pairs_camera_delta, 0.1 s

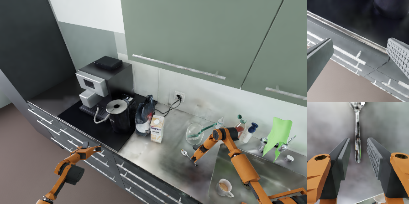R 258 359 913, -10 65 76, 79 -40 45, 25. L -373 276 920, 2 2 100, 100 -2 -2, 73. Base. Camera 1098, 0 -75 -66

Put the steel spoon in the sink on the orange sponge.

R: position x=+1 y=+1 z=+2 grip=+2 | base forward=+0 left=+0 turn_left=+0.0
